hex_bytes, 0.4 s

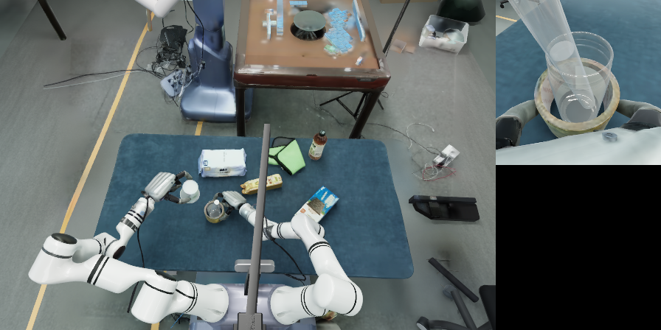R -141 1282 515, -75 59 -30, -37 0 93, 84, tips -6 79 140, -10 150 145, -19 82 91, -37 86 78, -52 84 64. L -225 982 471, 75 66 10, 3 -19 98, 59, tips -34 84 131, -33 133 157, -7 83 92, 3 93 75, 22 93 73. Camera 1331, 0 86 51, 100 0 0

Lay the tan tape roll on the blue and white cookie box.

83D7F07E7800800800670800800800800800800800800800800800800800800800800800800800800800651800800800800800800800800800800800800800800800
